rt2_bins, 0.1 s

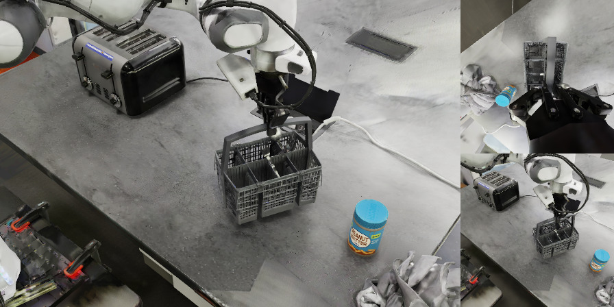R 563 -368 247, -2 -3 -100, 51 86 -4, 17. Camera -189 -855 978, 58 46 -67, 62 -78 0

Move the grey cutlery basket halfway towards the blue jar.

0 129 123 124 128 127 128 255
